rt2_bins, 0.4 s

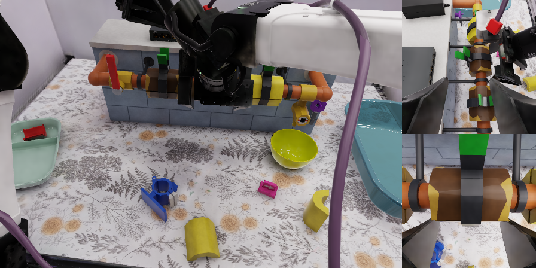R 341 14 179, 72 3 -69, 6 -100 2, 84. L 401 112 328, 3 -96 -28, -100 -4 3, 59. Camera -113 2 519, 72 5 -69, 11 -99 4

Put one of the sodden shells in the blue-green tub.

0 127 128 127 128 129 129 164 128 128 128 128 128 128 90
